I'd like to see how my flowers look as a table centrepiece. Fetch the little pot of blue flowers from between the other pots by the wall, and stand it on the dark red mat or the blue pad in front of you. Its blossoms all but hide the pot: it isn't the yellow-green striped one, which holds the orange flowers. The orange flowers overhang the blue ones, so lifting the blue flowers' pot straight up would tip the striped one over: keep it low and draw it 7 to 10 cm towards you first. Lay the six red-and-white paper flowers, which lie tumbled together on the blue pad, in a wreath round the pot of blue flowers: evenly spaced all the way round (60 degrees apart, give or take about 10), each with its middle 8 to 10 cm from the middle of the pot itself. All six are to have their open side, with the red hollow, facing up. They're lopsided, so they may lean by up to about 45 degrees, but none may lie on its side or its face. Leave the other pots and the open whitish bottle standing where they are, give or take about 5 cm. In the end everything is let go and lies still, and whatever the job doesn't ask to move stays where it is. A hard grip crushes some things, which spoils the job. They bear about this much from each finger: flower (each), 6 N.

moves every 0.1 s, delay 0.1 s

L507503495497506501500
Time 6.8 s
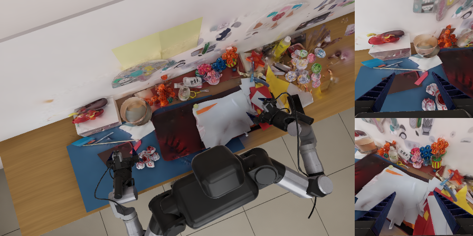C580 R603830327441559555566497575103e649774224 L426832265484559579598500520103e461803151

L514506491493512501500
L518509486490517502500
L521511484489520502500
L522512482488521502500
L522512482487521503500
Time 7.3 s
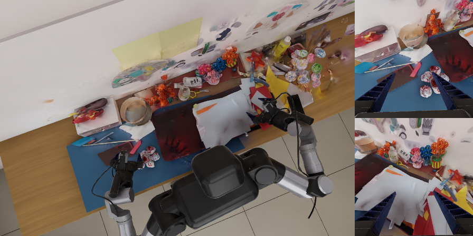C580 R603830327441559555566497575103e649774224 L437837258506571570599504487103e452794150

L521511482488521503487
L523511483488521502487
L521510484489520502493
L521509486490519502500
L514507490492513501500
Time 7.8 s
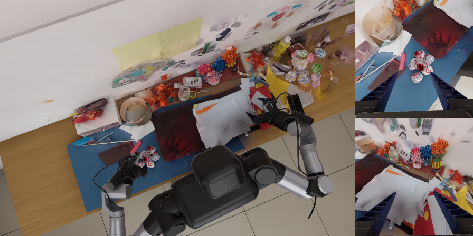C580 R603830327441559555566497575103e649774224 L448842249525584547587502451091e441785153

L510504493495509501500
L504502497498504500500
L502501499
hold
hold
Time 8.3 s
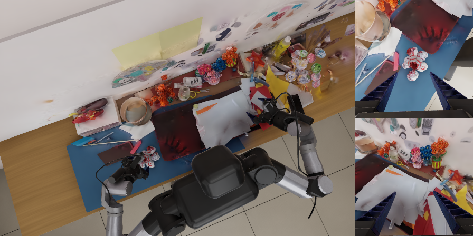C580 R603830327441559555566497575103e649774224 L451843248528587541584498446091e434781160

hold
L500499502494496499500
L500497503487492497500
L499495506483489496500
L498496507481487496500
L497497508480487496500
L498498509479487496500
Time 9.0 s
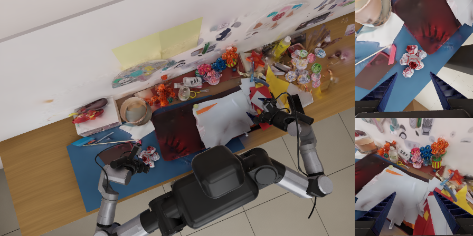C580 R603830327441559555566497575103e649774224 L451842250529594519592478468091e425778175

L498499509479487496500
L499500509480487495500
L499502508480487495472
L499504509480486495472e498499543
L499505509479486495484e500496542
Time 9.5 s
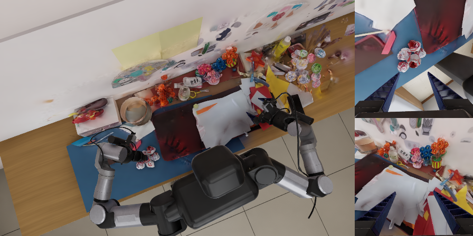C580 R603830327441559555566497575103e649774224 L451843253538592488593463506064e422781201

L496507508479486496500
L499508508480486495500
L499509507481486496500
L499507505486490497500e506496527
L499504504491494498500e502491519
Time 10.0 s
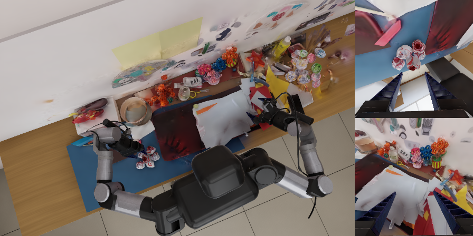C580 R603830327441559555566497575103e649774224 L451847256549582470585462536063e424782216

L497502501496497500500
hold
hold
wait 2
L504508497
L509515494
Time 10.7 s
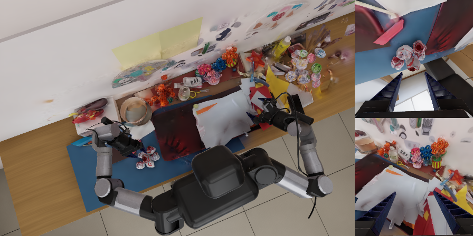C580 R603830327441559555566497575103e649774224 L451848257550581469584463539063e424781219

L511518491
L512519492e498498496
L511518492e498495498
L508516492
L507511495
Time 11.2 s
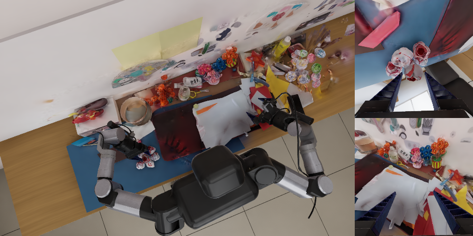C580 R603830327441559555566497575103e649774224 L456857253550581469584463540063e424781217

L505508496
L502504498500501500487
L501501499500501500487e499493503
L501500500500500500493e498492503
hold
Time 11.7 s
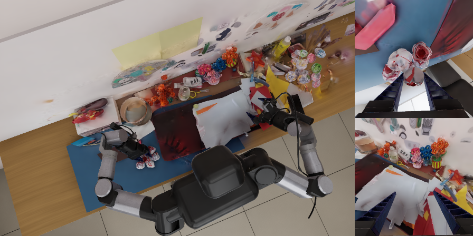C580 R603830327441559555566497575103e649774224 L457859252550581469584463539051e424781217

hold
hold
hold
hold
L498491502
L496481505
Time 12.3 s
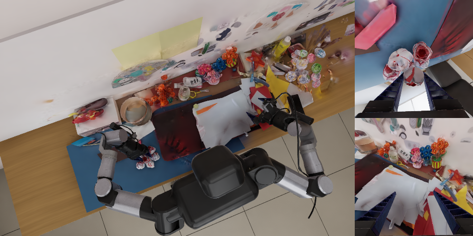C580 R603830327441559555566497575103e649774224 L457858252550581468584463539051e424780217

L504476513498495501500
L514477519496490502500
L529484526494484502500
L539490530492480502500
L545493532491479501500e508500520
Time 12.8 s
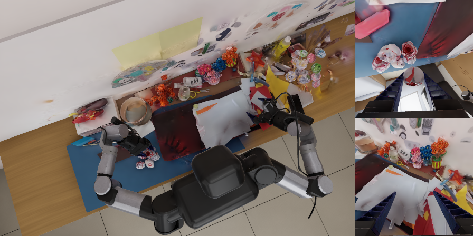C580 R603830327441559555566497575103e649774224 L467849262554580473573471562051e425778222

L544494532491479502500e509500520
L543499531491479503500
L545501532492479502500
L544505531491478502500
L544508532491478502500
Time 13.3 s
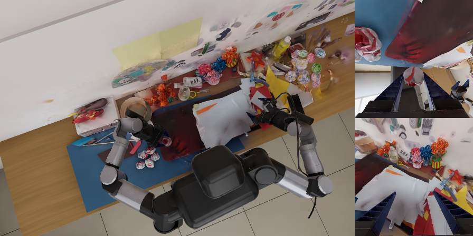C580 R603830327441559555566497575103e649774224 L490848280560578483541488590051e431781232

L544511532491479502500
L543512532491479502500
L542513532491478502500e523515518
L542514531491478503500e525516517
L532510523494484501500
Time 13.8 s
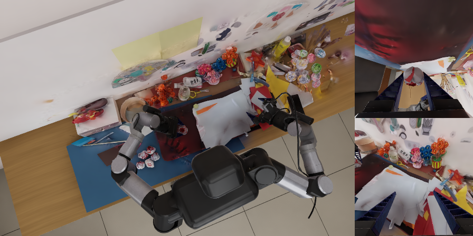C580 R603830327441559555566497575103e649774224 L515855297562579495499507600051e441786242

L521507515497491501500
L507504508498495501500
L502500502
L498500501
hold
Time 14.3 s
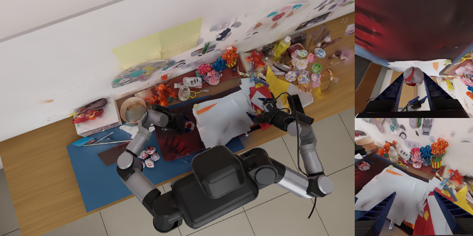C580 R603830327441559555566497575103e649774224 L518857300561579497493509599051e446789245

hold
L499511501
L499522501
L500527499
L499526499
L500518500
L500511500
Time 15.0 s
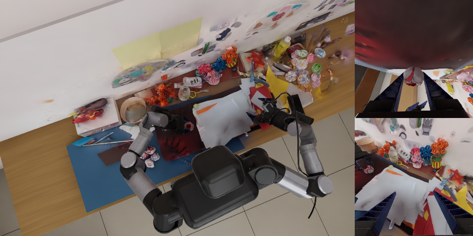C580 R603830327441559555566497575103e649774224 L518867300561579497493509599051e448793245

L500504500500500500514
L500502500500500500514
L500501500501500500508
hold
hold
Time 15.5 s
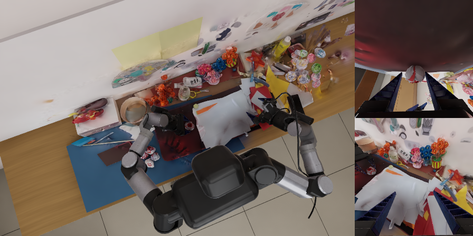C580 R603830327441559555566497575103e649774224 L518868300562579498493509599064e448793244

hold
hold
L493492500
L487484500
L477477497500502502500
L472474492500504504500
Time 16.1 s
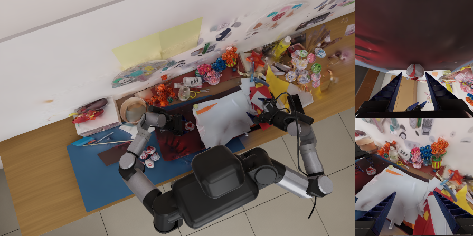C580 R603830327441559555566497575103e649774224 L513863299560580496494509599064e444790243

L463478484500507507500
L460482476500510509500
L457486473500512510500
L456489472500512510500
L455492472500512511500e484489485
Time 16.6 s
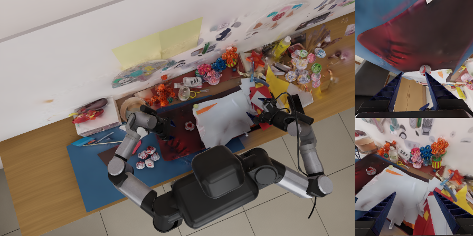C580 R603830327441559555566497575103e649774224 L491855287546588487509510599064e434780238

L455494471500512511500e485490484
L458496472500511510492
L455499472499511511492
L458501472499512510495
L459502474500511510500
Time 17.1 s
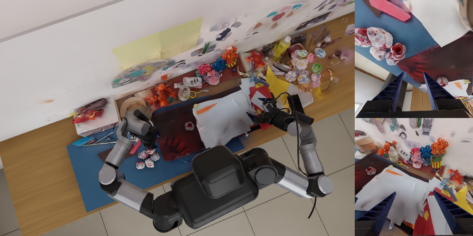C580 R603830327441559555566497575103e649774224 L467854273523595479528514595057e427774230

L471502480500507507500
L482502486499505504500
L492501494499503502500
L497500498
hold
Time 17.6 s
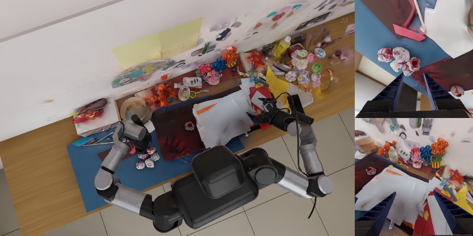C580 R603830327441559555566497575103e649774224 L459854267515596477534517592057e424772225

hold
L501509498
L502518495501499501500
L504523492
L505522493
L505521494
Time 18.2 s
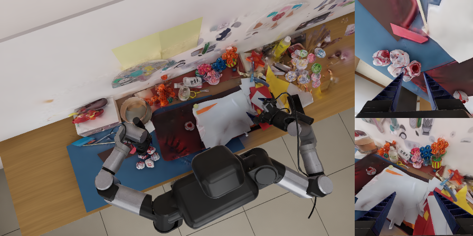C580 R603830327441559555566497575103e649774224 L459862265514597478534516593057e425775224

L504520495
L502514496
L502509497
L500505499500500500486
L501502499500500500486
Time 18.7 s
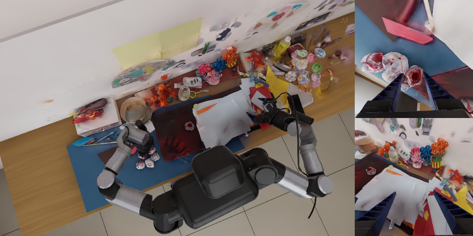C580 R603830327441559555566497575103e649774224 L460869263514596478534517593051e425778224

L500501500500500500492
hold
hold
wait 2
L501500500500500500506
L500500500500500500506
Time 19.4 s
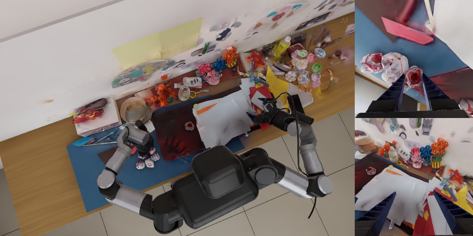C580 R603830327441559555566497575103e649774224 L460869263514596478534517593047e425778224

L500500500501500500495
L500500500501500500492
L500499500500500500495
hold
hold
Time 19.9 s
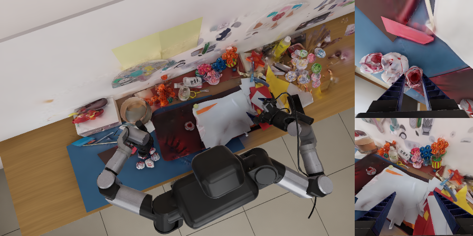C580 R603830327441559555566497575103e649774224 L460869263514597478534516593042e425777224

hold
L500490502
L499480503
L502476509505505500500
L506476513509510501500
L512481519515516501500
L517487524519519501500
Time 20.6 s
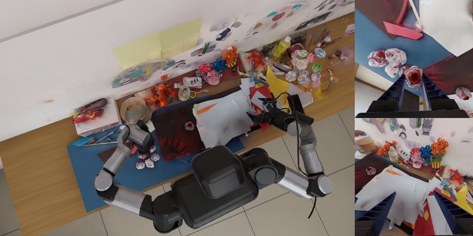C580 R603830327441559555566497575103e649774224 L462859269510599489545505589042e424773223

L520490524520521501500
L520491524520522502500
L520492523520521502500
L521494523520522501500e498508491
L520496521520522501500e499511489
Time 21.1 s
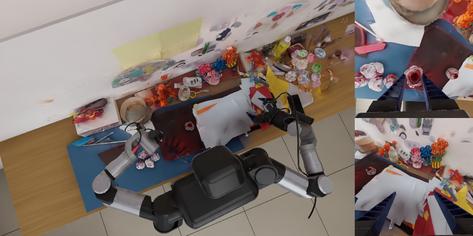C580 R603830327441559555566497575103e649774224 L472854282509597522576479561042e423772221

L521496522520521501500
L521497522519521501500
L521499521519521501500
L520500521520520501500
L520501520519520501500
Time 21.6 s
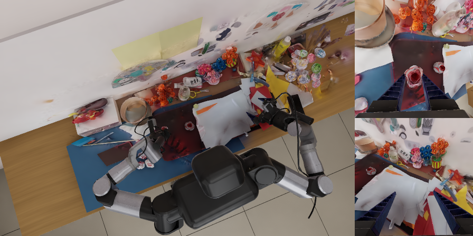C580 R603830327441559555566497575103e649774224 L483852296522583552593466516042e423778216

L520503520519521501500
L519504522520521502500e504518494
L518506522519519502500e506518497
L518506523519519501500
L516507522519520501500
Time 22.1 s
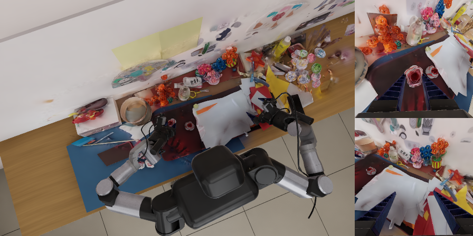C580 R603830327441559555566497575103e649774224 L495853309546558567589473462042e425784216

L515509522518519502500
L510507517513513502500
L506506511508509501500
L502503505504505501500
L500502502
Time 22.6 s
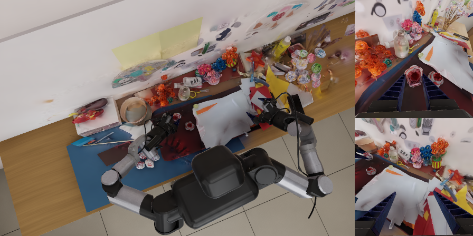C580 R603830327441559555566497575103e649774224 L500855315558547567580483443042e427785223

hold
hold
L500511499
L500522499
L500527498
L499525499
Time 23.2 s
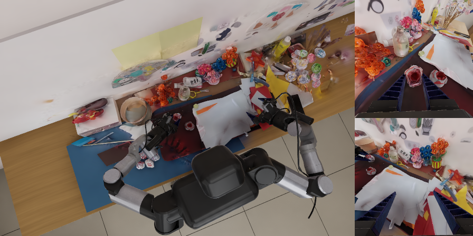C580 R603830327441559555566497575103e649774224 L500861315558547567580483442042e429787224

L499517500
L499511499
L500505500500500500517
L500503499500500500517
L500501499500500500510
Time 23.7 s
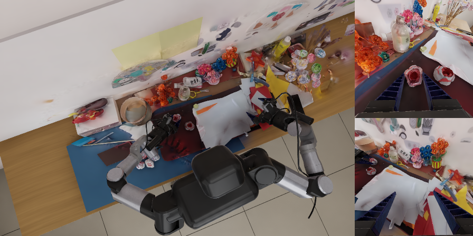C580 R603830327441559555566497575103e649774224 L500866315558547567580483442057e431791224

hold
hold
hold
L496491497
L493482495
L487476488498499502500
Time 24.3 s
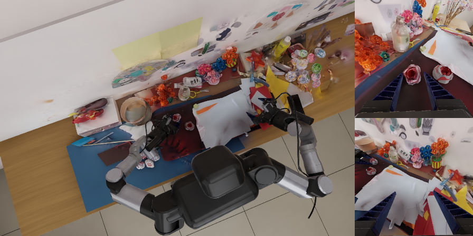C580 R603830327441559555566497575103e649774224 L497862313557548566580484443058e428785221

L485474480495499504500
L480479467490499507500
L478484457486498509500
L476489451484498511500
L477490450484498512500
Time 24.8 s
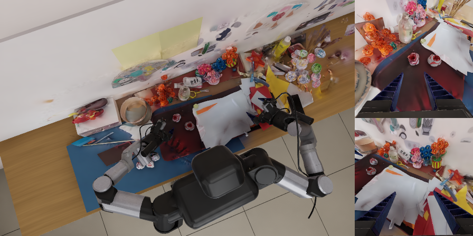C580 R603830327441559555566497575103e649774224 L486855296547568557585484450058e421768215

L476493450484498512500
L476495450483498512500
L474497450483498512514
L474497451483498512514e498485481
L474500451483497512507e498492483
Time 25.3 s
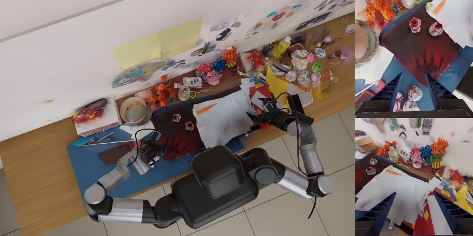C580 R603830327441559555566497575103e649774224 L471853270526591533590490458071e419751208

L475501451484497511500
L476503453484498511500
L477504456485498511500
L484503469490498507500
L490502479493499504500
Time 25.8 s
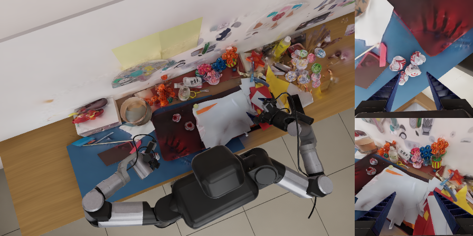C580 R603830327441559555566497575103e649774224 L460855248507599509593497464072e419748204

L495501490496499502500
L499500497
hold
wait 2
L500509500499501499500
L500518501498501497500
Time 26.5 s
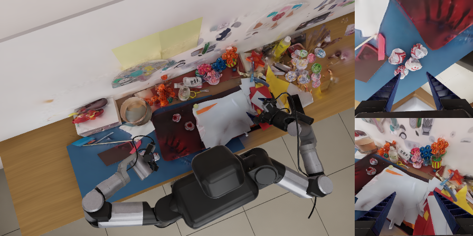C580 R603830327441559555566497575103e649774224 L459856246506600505593496464072e419749205

L501523501498500497500
L500523500
L501522499e499520504
L501521499e499521503
L502515500
